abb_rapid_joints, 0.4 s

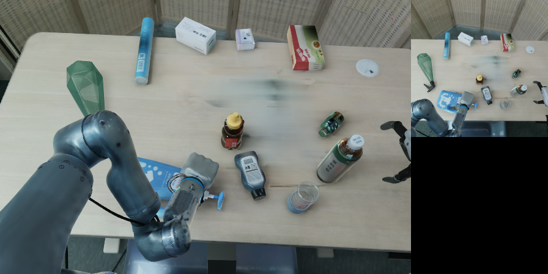R joints 8 -67 3 -99 -81 76 -17, 339 -358 195, 26 62 -74, 93 6 37, 102, tips -50 64 131, -57 155 130, -60 81 85, -71 68 75, -75 71 47. L joints -80 -114 0 -99 -1 87 50, 274 48 37, -22 -7 -97, 96 -21 -20, 64, tips -10 81 129, 3 137 140, 8 93 80, 28 73 79, 50 83 86. Camera 13 23 848, 46 3 -89, 7 -100 0
T_ROB_R: MoveAbsJ [8.5,-66.6,3.3,-98.7,-81.1,76.1,-16.7], vmax, fine, tool0;
T_ROB_R: g_MoveTo 102.0;
T_ROB_R: Set_thumb [-49.5,63.9,131.1];
T_ROB_R: Set_index [-57.3,154.6,129.9];
T_ROB_R: Set_middle [-59.8,80.9,84.8];
T_ROB_R: Set_ring [-70.6,68.2,75.4];
T_ROB_R: Set_little [-74.7,71.1,46.7];
T_ROB_L: MoveAbsJ [-79.9,-113.8,-0.4,-99.5,-0.8,87.0,50.3], vmax, fine, tool0;
T_ROB_L: g_MoveTo 63.8;
T_ROB_L: Set_thumb [-9.8,81.0,128.8];
T_ROB_L: Set_index [2.7,136.5,139.7];
T_ROB_L: Set_middle [7.7,93.1,79.7];
T_ROB_L: Set_ring [27.7,73.1,79.1];
T_ROB_L: Set_little [49.5,83.3,85.7];

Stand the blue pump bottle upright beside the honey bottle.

T_ROB_L: MoveAbsJ [-79.4,-115.0,0.1,-97.6,-0.3,86.2,50.0], vmax, fine, tool0;
T_ROB_L: g_MoveTo 61.1;
T_ROB_L: Set_index [2.6,137.3,139.7];
